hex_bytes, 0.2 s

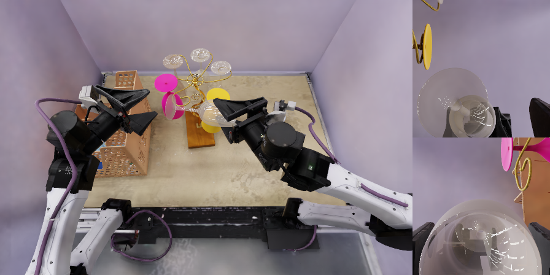R 42 449 330, -44 7 90, 13 99 -1, 69. L -156 446 349, 58 0 81, 1 -100 0, 87. Camera 859, 0 88 48, 100 0 0

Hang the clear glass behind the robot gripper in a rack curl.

7BE8197E08227EB83D61B7C47FE8208037F8805000
